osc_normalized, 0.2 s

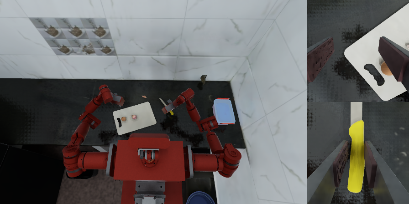R 436 -128 48, 23 16 -96, 56 -83 0, 20. L 444 278 100, 14 -3 -99, -30 -95 -1, 59. Camera -106 -22 1208, 46 1 -89, 2 -100 -1

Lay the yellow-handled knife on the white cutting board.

[-0.105, 0.308, 0.009, -0.004, 0.004, 0.000, 0.87, 0.000, 0.000, 0.000, 0.000, 0.000, 0.000, -0.22]
